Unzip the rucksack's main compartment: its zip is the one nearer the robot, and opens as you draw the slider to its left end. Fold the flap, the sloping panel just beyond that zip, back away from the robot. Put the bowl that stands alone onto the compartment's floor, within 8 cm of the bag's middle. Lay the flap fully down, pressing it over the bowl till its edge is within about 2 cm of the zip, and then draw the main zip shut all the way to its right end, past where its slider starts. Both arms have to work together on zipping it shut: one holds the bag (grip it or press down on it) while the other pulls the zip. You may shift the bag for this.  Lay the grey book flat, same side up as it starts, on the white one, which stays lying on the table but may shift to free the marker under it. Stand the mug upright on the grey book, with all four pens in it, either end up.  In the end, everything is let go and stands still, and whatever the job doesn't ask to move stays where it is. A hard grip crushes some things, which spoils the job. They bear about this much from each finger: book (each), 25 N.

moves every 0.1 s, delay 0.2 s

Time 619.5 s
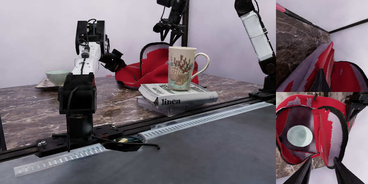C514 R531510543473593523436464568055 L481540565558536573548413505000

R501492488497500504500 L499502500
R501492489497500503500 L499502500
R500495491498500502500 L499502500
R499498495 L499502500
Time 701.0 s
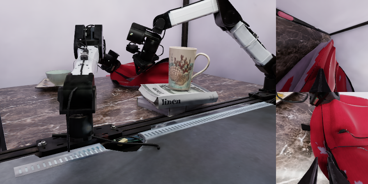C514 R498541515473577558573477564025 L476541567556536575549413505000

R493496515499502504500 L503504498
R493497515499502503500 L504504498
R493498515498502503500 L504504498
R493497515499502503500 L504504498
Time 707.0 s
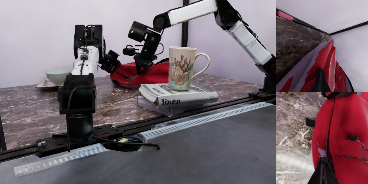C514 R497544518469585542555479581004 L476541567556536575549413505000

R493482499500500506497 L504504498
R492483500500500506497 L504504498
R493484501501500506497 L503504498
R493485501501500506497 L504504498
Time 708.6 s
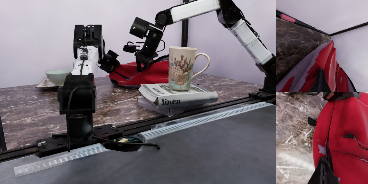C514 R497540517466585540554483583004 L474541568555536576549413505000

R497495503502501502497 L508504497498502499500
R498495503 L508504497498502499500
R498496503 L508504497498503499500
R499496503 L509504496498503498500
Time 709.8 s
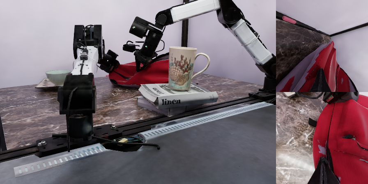C514 R496540517464584541554483582004 L474541568554536576549413505000

L510504495497503498500
L511504495497504498500
L511504495497504498500
R501502500 L511504495497504498500
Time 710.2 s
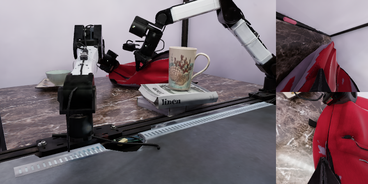C514 R496539517464584541554483582004 L473541568554535577550413505000

R502503500 L511504495497504498500
R503504500 L511504495497504498500
R504506499 L511504495497504498500
R505507499 L511504495497504498500
R506509498 L511504495497504498500
R506510498 L511504495497504498500
R507512498 L511504495497504498500
R506512498 L511504495497504498500
R506512498 L511504495497504498500
R506512498 L512504495497504498500
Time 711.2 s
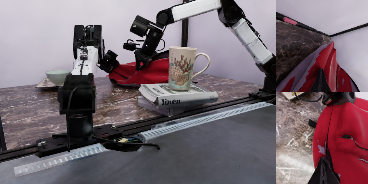C514 R496538517463583542555483582004 L473541568554535577550413505000

R506512498 L512504495497504498500
R506513498 L512504495497504498500
R505512498 L512504495497504498500
R505511498499500497497 L512504495497504498500
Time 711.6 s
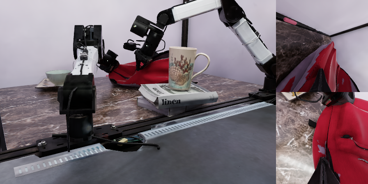C514 R497539517462582542555483582004 L473541568554535577550413505000

R505510498499500497497 L512504495497504498500
R505510498498500496497 L512504495497504498500
R505509498498500496497 L512504495497504498500
R505509498498500496497 L512504495497504498500
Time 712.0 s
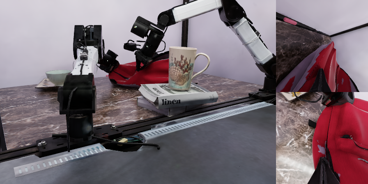C514 R497539517462582543555483582004 L473541568554535577550413505000

R505508498498500496497 L512504495497504498500
R505508498498499496497 L512504495497504498500
R505508498498499496497 L512504495497504498500
R505508498498499497497 L512504495497504498500
R505508498498499497497 L512504495497504498500
R505508498498499497497 L512504495497504498500
R505508498498499497497 L512504495497504498500
R504508498498499497497 L512504495497504498500
R504508498498499497497 L512504495497504498500
R504507498498499497497 L512504495497504498500
R504507498498499497497 L512504495497504498500
R504507498498499497497 L512504495497504498500
R504507498498499497497 L512504495497504498500
R504507498498500497497 L512504495497504498500
R504507498498500497497 L512504495497504498500
R503506498 L512504495497504498500
R503506498 L512504495497504498500
R503506498 L511504495497504498500
R502505498 L511504495497504498500
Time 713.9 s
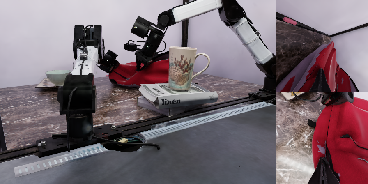C514 R497539518463582543555483581004 L473541568554535576550413505000

R501504497 L511504495497503498500
R500504497 L511504495498503498500
R499503497 L510504496498503498500
R499504498 L510503496498503498500
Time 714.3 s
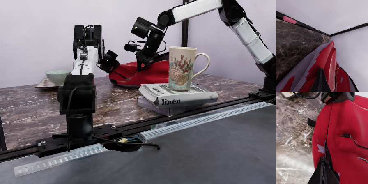C514 R498540518464583543555482582004 L474541568554536576549413505000

R498504498 L510501496498503498500
R498504498 L510503496498503498500
R498504498 L510503496498503498500
R498503498 L510504496498503498500
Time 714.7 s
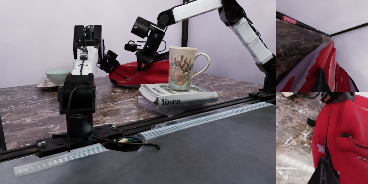C514 R498540518464583542555482582004 L474541568555535576549413505000

R498502498 L510504496498502498500
R498501499 L509504496498502499500
L509503497498502499500
L508501497
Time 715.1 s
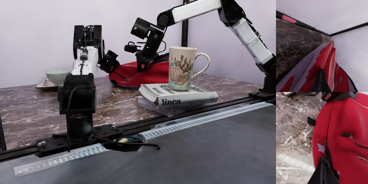C514 R498541517465584542555482582004 L474541568555535576549413505000

L509502497498502499500
R499499500501499501514 L509503497497502499500
R498499499501499501512 L509503497497502499500
R499499499501499501510 L509503497498502499500
L509503497498502499500
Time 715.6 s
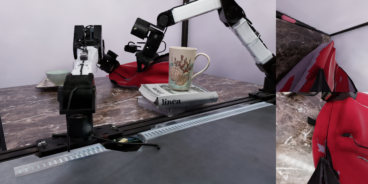C514 R497540517464583542555483582015 L474541568555535576549413505000

R503502499 L509503497
R504502499 L508503497
R510500497500500495500 L509503497
R517498496499501492500 L509503497
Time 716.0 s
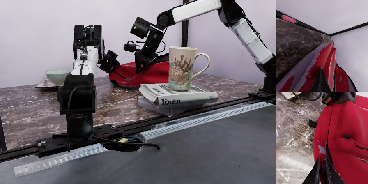C514 R497540517463583542556484582015 L474541568555536575549413505000

R518494494498501492500 L508503497
R516488493497502493500 L508503497
R514479490495503496494 L508503497
R514474487493503497494 L508503497
R513469486491503501500 L508503497
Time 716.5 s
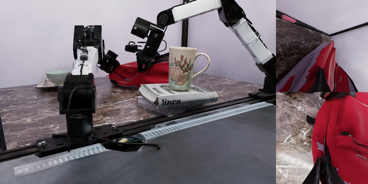C514 R500539517468585541556482581013 L474541568555536575549413505000

R511462486490502503500 L508503497
R513456490491501507495 L509503497
R514451494492500509495 L508503497
R522457500493500508500 L508503497
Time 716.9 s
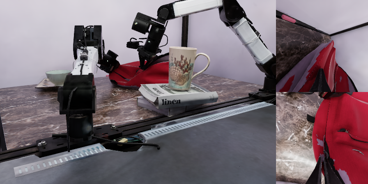C514 R502534515468588536558487581004 L474541568555536575549413505000

R529468505494501505500 L508503497
R532482509494502502500 L508503497
R529489508495502501500 L508503497
R523490505495501501500 L508503497
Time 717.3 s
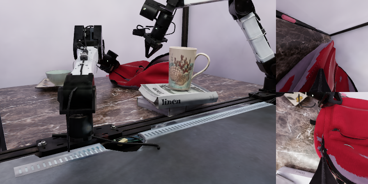C514 R509523516463587534559494580000 L474541568555536575549413505000

R515490500496499502500 L508503497
R512489500497499502500 L508503497
R512491500497499502500 L508503497
R512491501497500502500 L508503497
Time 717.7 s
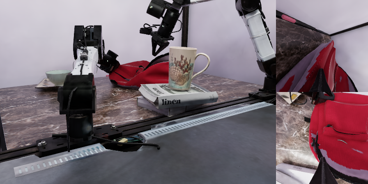C514 R514522518464588532561496579000 L474541568555536575549413505000

R512491501497500502500 L508503497
R510490501498499502500 L508503497
R510490500498499502500 L509503497
R510491500498499502500 L508503497
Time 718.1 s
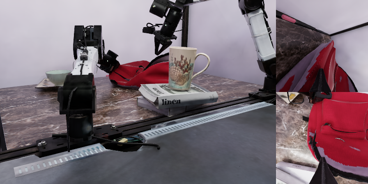C514 R518521520464588532562497578000 L474541568555536575549413505000

R508492500 L508503497
R506493499 L508503497
R503493498 L509503497
R503495497 L509503497
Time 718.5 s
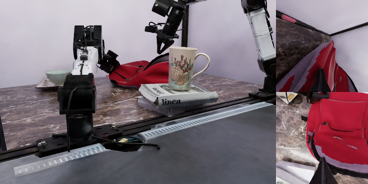C514 R519520520464588532563497578000 L474541568555536575549413505000

R503495497 L508503497
R503495497 L508503497
R502494498 L508503497
R501495499 L508503497
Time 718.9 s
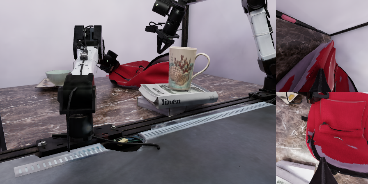C514 R520520520464588531562498578000 L474541568555536575549413505000

L508503497
L508503497
L508503497
L508503497
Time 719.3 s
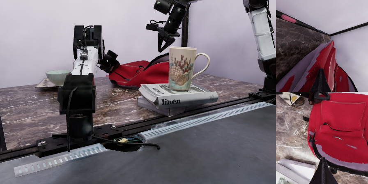C514 R520518520462588530561500579000 L474541568555536575549413505000

L508503497
L508503497
R497503505500499502500 L508503497
R493505510501498504500 L508503497
R496510512501499504500 L509503497
R499511511501500503500 L508503497
R501508505500501503500 L508503497
R501505500 L508503497
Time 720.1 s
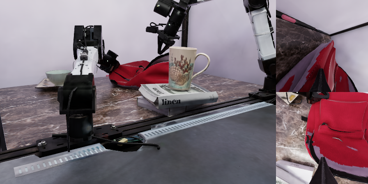C514 R521522523462588530561499579000 L474541568555536575549413505000

R501503498500501503500 L508503497
R501503497 L509503497
R502505496 L508503497
R503508495500501500500 L508503497
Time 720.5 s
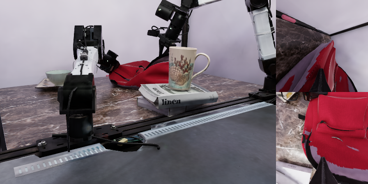C514 R522524523462587530561500579000 L474541568555536575549413505000

R504508495 L508503497
R504507495 L508503497
R503506495 L508503497
R504506494500501500500 L508503497
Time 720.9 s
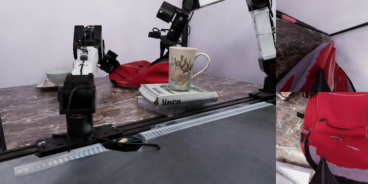C514 R523527523462588530561500579000 L474541568555536575549413505000

R504506494 L508503497
R504507493500501499500 L508503497
R503505494 L508503497
R502504494 L508503497
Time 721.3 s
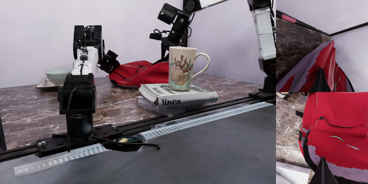C514 R524528522462588530561500579000 L474541568555536575549413505000

R501503494 L508503497
R501503494 L508503497
R501503494 L508503497
R501503494 L508503497
R501503495 L508503497
R501503495 L508503497
R501502496 L508503497
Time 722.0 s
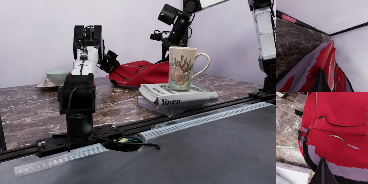C514 R525529522463588531562499578000 L474541568555536575549413505000

R501502498 L508503497
L508503497
L508503497
L508503497
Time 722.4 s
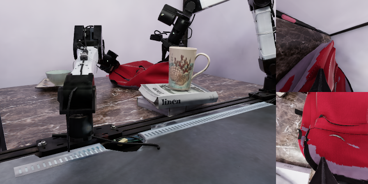C514 R525529521463588531563499578000 L474541568555536575549413505000

R506497498499499496500 L508503497
R511494498498499493500 L508503497
R507486500499501495500 L508503497
R501478504500504498500 L508503497
R485477505503507504520 L508503497
R473478505505509508520 L508503497
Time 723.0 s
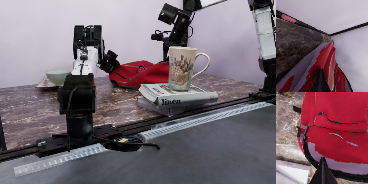C514 R527527521467589530563497578000 L474541568555536575549413505000

R476487505505508506515 L508503497
R475496503504506504500 L508503497
R475499503504506503500 L508503497
R473498502505505504500 L508503497
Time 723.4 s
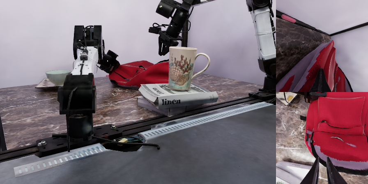C514 R521522519463587533566500575020 L474541568555536575549413505000

R478497502504504503500 L508503497
R482497503504503503500 L508503497
R482496506504503503500 L508503497
R482496506504503503500 L508503497
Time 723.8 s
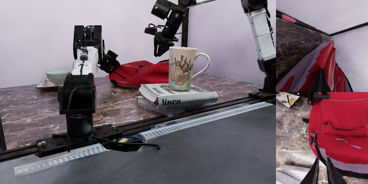C514 R516522517462586535567500574020 L474541568555536575549413505000

R481497504504503503500 L508503497
R483499503504503503500 L508503497
R483498504504503503500 L508503497
R483498505504503503500 L508503497
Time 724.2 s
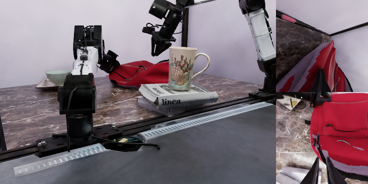C514 R513522515461585536568500573020 L474541568555536575549413505000

R484496506503503503500 L508503497
R487497507503503502500 L508503497
R489497508503502502500 L508503497
R491498508503502502500 L508503497
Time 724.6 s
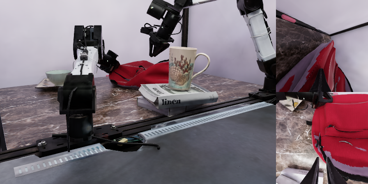C514 R511522515460584537569501573020 L474541568555536575549413505000

R492499508503502501500 L508503497
R492499508503502501500 L508503497
R493499507503502501500 L508503497
R496499506 L508503497
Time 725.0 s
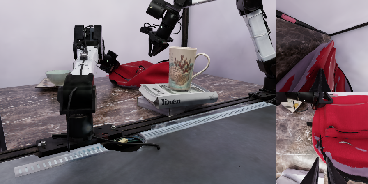C514 R510522515460584538569500572020 L474541568555536575549413505000

R498498504 L508503497
R498497503 L508503497
R498498502 L508503497
L508503497
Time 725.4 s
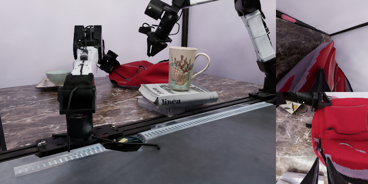C514 R509521516460583540570499572020 L474541568555536575549413505000

L508503497
L508503497
L508503497
L508503497
L508503497
R501497493499491500525 L507504497498502499500
R502495486499483499525 L505505498498502499500
R511494486499475498516 L503505499498502499500
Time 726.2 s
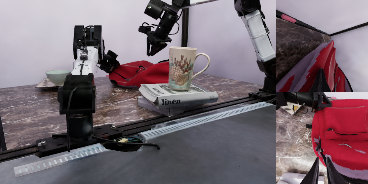C514 R509521517460582540570499572029 L474541568555536575549413505000

R522492488498469496500 L501505500
R529486491498467496500 L501505500
R528479495497466498500 L501505499
R527481495496465498500 L501505499
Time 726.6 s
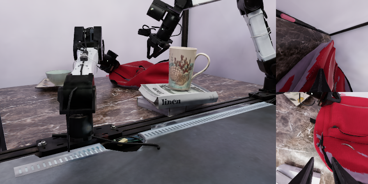C514 R513523514457585530553497585044 L474541568557536574548413505000

R527487493495464496500 L501505499
R527490499491474497516 L501505499
R529490504486484497516 L501505499
R523490506486499500510 L500505499
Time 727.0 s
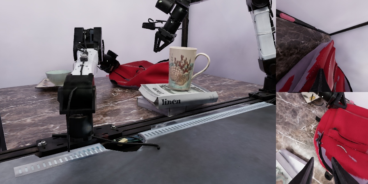C514 R518517518451586517530499595050 L474541568557536574548413505000

R517487506488509503500 L500505499
R512487498490516505500 L501505499
R512488493490521506500 L501505499
R514491494489525506500 L501505499
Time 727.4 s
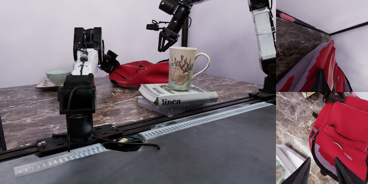C514 R522517524453588511536507593060 L474541568557536574548413505000

R514496494489527505500 L501505499
R513498494489528505500 L501505499
R512499493489528505500 L500505499
R512499493489528505500 L500505499
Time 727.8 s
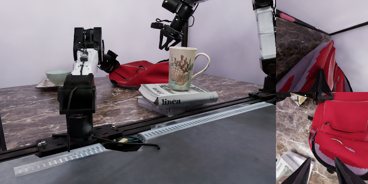C514 R525516524453587516558517580060 L474541568557536574548413505000

R512497493489529505500 L501505499
R512497494490529505500 L500505499
R513498494490529505500 L501505499
R515500494489529504500 L500505499
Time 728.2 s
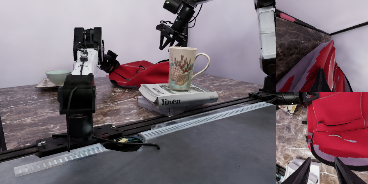C514 R527517524456587521577525559060 L474541568557536574548413505000

R515500494489529504500 L500505499
R516500494489529504500 L500505499
R517501493489529503500 L501505499
R519502492489529502500 L500505499
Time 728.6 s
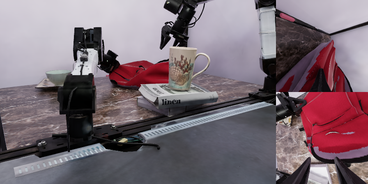C514 R528517525458587525588533533060 L474541568557536574548413505000

R520503492489529501500 L501505499
R521504492489529501500 L500505499
R521504492489529500500 L500505499
R521504492489529500500 L500505499
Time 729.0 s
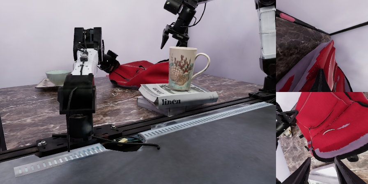C514 R529518525462588528592539504060 L474541568557536574548413505000

R521503492489529500500 L501505499
R518503493489528500500 L501505499
R516502493489527500500 L501505499
R513501494491523500500 L500505499
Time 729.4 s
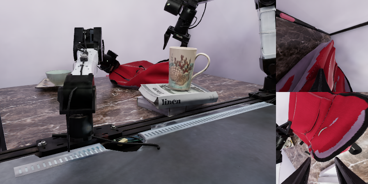C514 R532519525467590529588540474060 L474541568557536574548413505000

R512504494491520499500 L500505499
R512506495492517497500 L500505499
R511506495492516497500 L500505499
R511505495494511497500 L501505499
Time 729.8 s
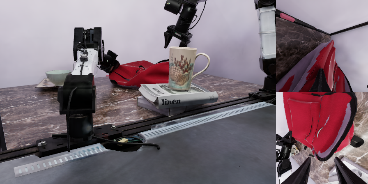C514 R533518526470591529577541452060 L474541568557536574548413505000

R511505495496507496500 L501505499
R512505495497504495500 L500505499
R511505495498502495500 L500505499
R510505495499500495500 L500505499
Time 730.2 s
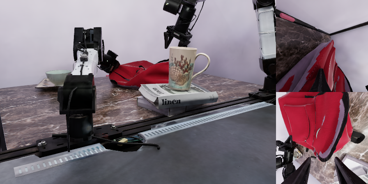C514 R533518526471591528573540445060 L474541568557536574548413505000

R510504495499500495500 L500505499
R509504496499499496500 L500505499
R507503496499499497500 L500505499
R504502497 L501505499
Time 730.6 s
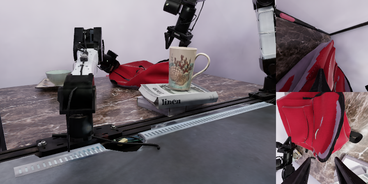C514 R535519526474592528573538443060 L474541568557536574548413505000

R502501497 L501505499
R501501498 L500505499
R501501498 L500505499
L500505499
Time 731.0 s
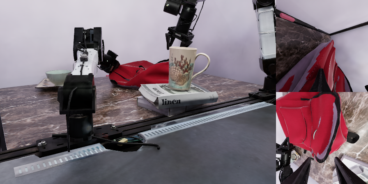C514 R536519525475593527574536443060 L474541568557536574548413505000

L500505499
R494505502501499503500 L500505499
R487508504502499506500 L501505499
R488513505501499505500 L500505499
R490513506501499503500 L500505499
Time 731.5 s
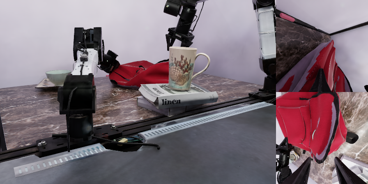C514 R536521525476593527574536443060 L474541568557536574548413505000

R493509507500499501500 L500505499
R494508508500499499500 L500505499
R494507510 L500505499
R493506512499499498500 L501505499
